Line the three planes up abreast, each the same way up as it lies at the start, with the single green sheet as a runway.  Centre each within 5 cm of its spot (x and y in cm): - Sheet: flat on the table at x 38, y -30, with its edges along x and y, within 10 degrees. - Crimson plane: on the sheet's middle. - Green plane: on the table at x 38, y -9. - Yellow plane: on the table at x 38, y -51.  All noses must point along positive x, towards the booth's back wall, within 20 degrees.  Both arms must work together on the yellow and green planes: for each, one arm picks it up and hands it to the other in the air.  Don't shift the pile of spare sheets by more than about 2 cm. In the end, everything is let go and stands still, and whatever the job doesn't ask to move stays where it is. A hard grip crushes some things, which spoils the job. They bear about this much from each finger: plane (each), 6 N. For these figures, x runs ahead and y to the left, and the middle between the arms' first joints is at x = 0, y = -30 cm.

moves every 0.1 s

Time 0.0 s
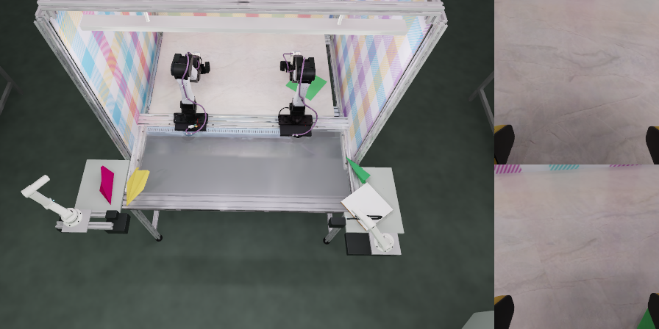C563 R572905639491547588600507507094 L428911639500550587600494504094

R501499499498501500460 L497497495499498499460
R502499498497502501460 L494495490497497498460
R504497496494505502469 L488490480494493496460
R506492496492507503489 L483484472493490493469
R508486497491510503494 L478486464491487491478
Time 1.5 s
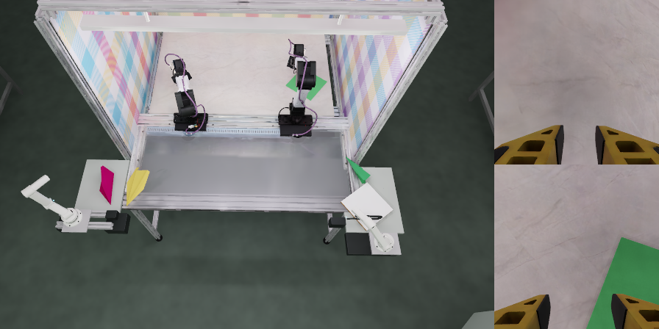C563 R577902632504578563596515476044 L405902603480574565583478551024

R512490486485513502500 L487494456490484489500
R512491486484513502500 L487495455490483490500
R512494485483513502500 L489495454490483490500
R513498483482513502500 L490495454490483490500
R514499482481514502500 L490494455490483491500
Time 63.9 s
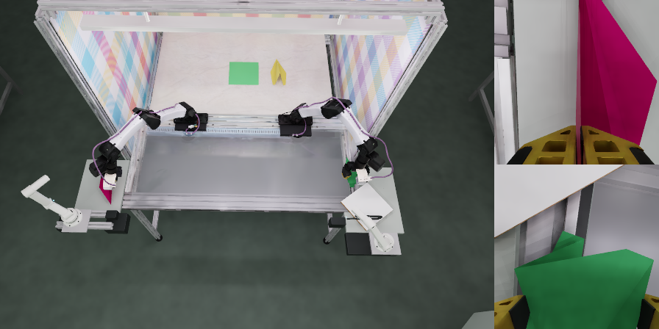C563 R643916446488596476402485486071 L328910437473595484404472491002

hold
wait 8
R501496500499500500500 L501496500
R502491499498500499500 L501492500
R502480498 L502486501
R501469497498500498500 L503479501
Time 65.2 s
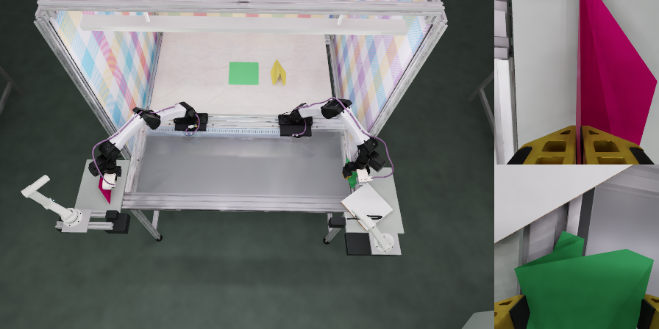C563 R644914445489596475402486486071 L327908436472595483405471492002

R499468498499500499500 L504484503
R494474502502500501500 L505491504
R491479506503499503500 L506500506503500497500
R491482508504499503500 L506501505503500497500
R492487508504499503500 L505500504502500498500
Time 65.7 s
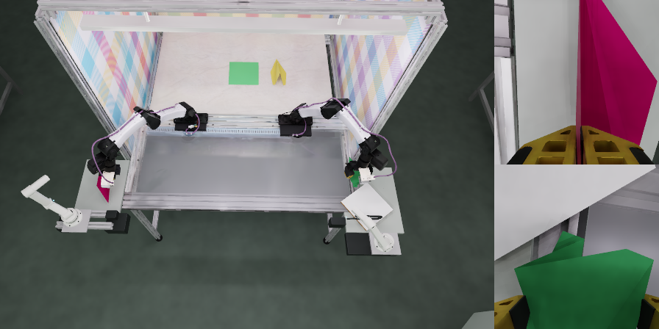C563 R645907443491596475402487487071 L327904436472594482405470492002

R493490508503499503500 L504501503
R494493507503500503500 L504504503502500498500
R494496507502500503500 L504504503
R495496506502500502500 L504503502
R495495506 L503503502
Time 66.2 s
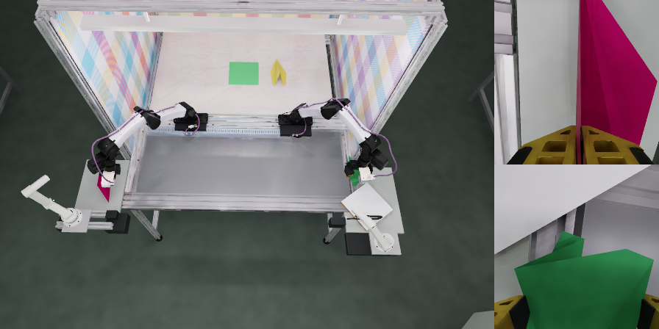C563 R644906444490597477402486486071 L328904437473595483405471492002

R496496505 L502502501
R497495504 L501502500
R499495502 L501502499
R500495501 L501502499
R501495500 L501503499
